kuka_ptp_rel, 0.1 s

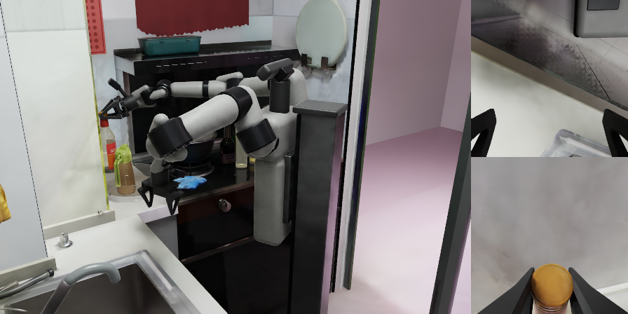R joints -74 17 -52 -54 64 18 -26, 733 18 319, 60 72 -35, 76 -65 -1, 28. L joints -61 73 -76 -142 -3 56 -57, 356 173 96, 4 -1 -100, -100 3 -4, 89. Torso joints 569. Base. Camera -451 1158 725, 45 -83 -34, -88 -48 0

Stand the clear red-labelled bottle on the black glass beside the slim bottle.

R: PTP_REL {A1 0.06, A2 0.04, A3 -0.03, A4 0.01, A5 -0.02, A6 -0.09, A7 -0.01}
R: GRIP(0.0)
